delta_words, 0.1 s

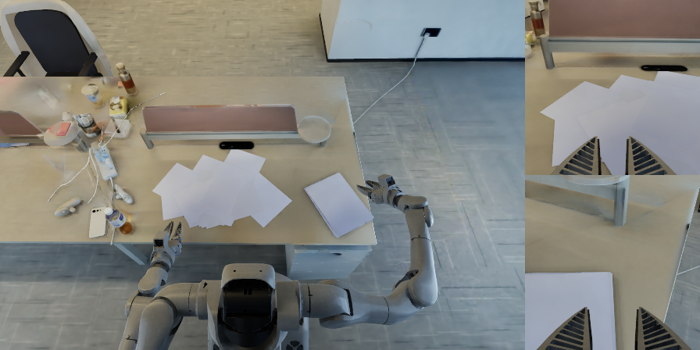R 474 1245 722, -31 66 69, 91 -2 42, 46. L -380 1194 501, -1 47 88, 100 0 1, 26. Camera 1385, -1 85 53, 100 1 0

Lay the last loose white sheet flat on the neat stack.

R up 9 near 45 tipnear 1 cw 9 open 14 L right 0 open 1
